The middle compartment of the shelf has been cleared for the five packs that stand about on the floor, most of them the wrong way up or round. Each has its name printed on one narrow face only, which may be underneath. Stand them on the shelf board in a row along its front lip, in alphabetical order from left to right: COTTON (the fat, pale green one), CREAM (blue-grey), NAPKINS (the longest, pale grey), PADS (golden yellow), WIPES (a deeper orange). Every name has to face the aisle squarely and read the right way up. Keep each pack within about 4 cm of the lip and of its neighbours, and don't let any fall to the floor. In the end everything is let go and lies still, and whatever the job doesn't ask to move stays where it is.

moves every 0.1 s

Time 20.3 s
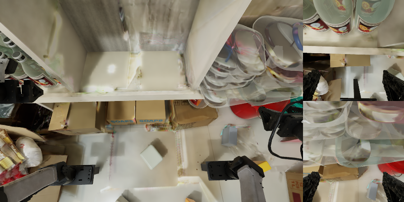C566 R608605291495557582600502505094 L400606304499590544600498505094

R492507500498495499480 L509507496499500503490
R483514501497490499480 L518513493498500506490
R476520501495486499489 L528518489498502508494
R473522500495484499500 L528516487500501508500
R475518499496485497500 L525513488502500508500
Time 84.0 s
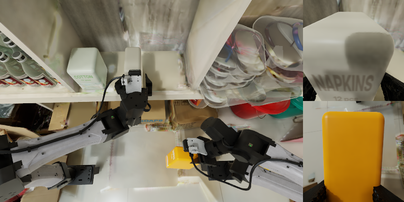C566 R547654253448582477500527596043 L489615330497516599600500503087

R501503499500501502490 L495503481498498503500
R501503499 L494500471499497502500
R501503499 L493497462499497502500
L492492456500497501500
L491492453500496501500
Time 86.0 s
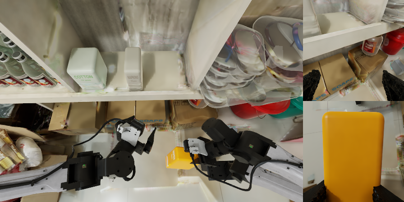C566 R547655253446581477500527596043 L501626282551536578585493448094

L531511469497532491500
L530508469497532489500
L529505471498532488500
L527503470499532488500
L527504468500533488500
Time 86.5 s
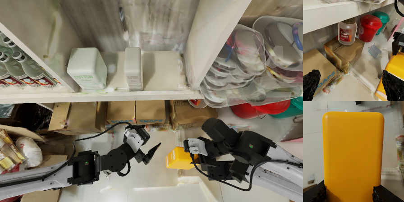C566 R547655253446581477500527596043 L508636273576538553562485423094

L526505466500533488500
L525509466500533488500
L523510465500533489500
L518500472501526489500
L515495473501524488500
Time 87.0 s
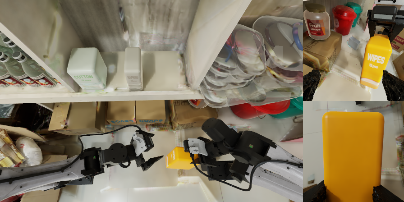C566 R547655253446581477500527596043 L514646264589537526536478409094

L513493475501522488500
L511498477501521490500
L508499480502518491500
L506497483502515492500
L505496486502513492500
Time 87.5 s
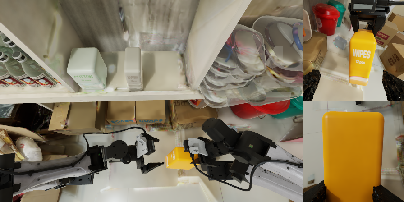C566 R547655253446581477500527596043 L517648258595531507516473405094

L504498488502511493500
L503500489502511494500
L503501489502510494500
L502500489502510494500
L502498490502508495500
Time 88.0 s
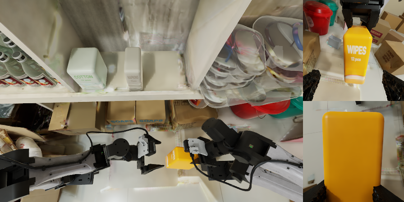C566 R547655253446581477500527596043 L518651256595530499508472404094

L501495492502507495500
L501494494503505495500
L501494495503504495500
L501495496503504495500
L500496496502504496500
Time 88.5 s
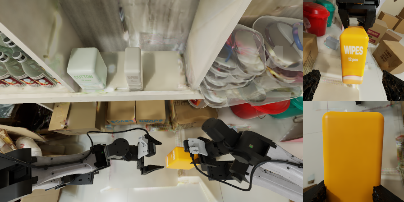C566 R547655253446581477500527596043 L518650255596528496504472404094

L500496496502503497500
L500496497501502497500
L500497499
hold
hold
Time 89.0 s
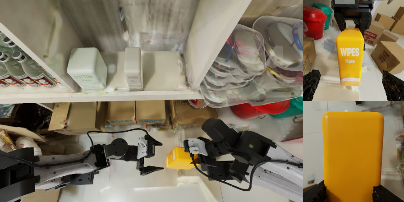C566 R547655253446581477500527596043 L518649254597525494501473404094

hold
hold
L500502501
hold
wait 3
L508501502500499498500
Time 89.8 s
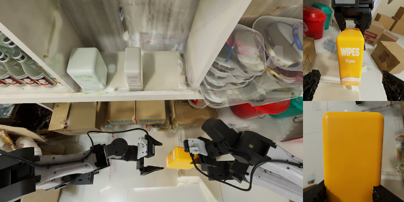C566 R547655253446581477500527596043 L518649254597525494501473404094

L516501503501498496500
L525504503501498496500
L533500503501497495500
L538492503501497494500
L537491502501497494500
